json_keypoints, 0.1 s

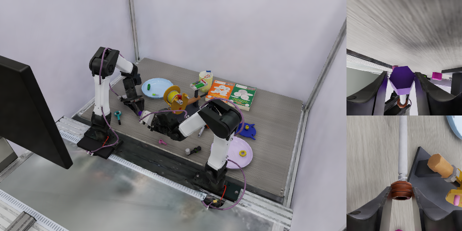R 154 57 92, 46 76 -45, 75 -6 66, 21. L 223 226 39, -32 -41 -86, 91 -38 -16, 27. Camera -623 -412 1006, 65 33 -69, 45 -89 0
{"right": {"points": [98.8, -34.0, 146.2, 138.8, 58.7, 78.1, 169.9, 56.0, 105.4]}, "left": {"points": [261.7, 274.6, 141.3, 244.8, 216.8, 34.8, 202.1, 234.9, 42.2]}}

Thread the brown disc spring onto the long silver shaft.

{"right": {"points": [99.8, -32.1, 146.3, 148.0, 59.8, 85.4, 163.0, 58.5, 98.5]}, "left": {"points": [261.7, 274.5, 141.3, 232.5, 222.0, 37.0, 214.3, 229.7, 40.1]}}
